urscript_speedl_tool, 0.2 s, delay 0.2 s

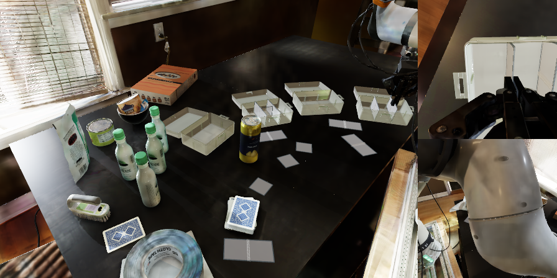R 654 480 830, 0 100 3, -94 0 33, 5. Camera 546, -2 60 80, 100 3 0

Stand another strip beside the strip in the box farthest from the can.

speedl(in_tool([0.000, 0.000, 0.012, 0.00, 0.00, 0.00]), a=5)
rq_move(255)
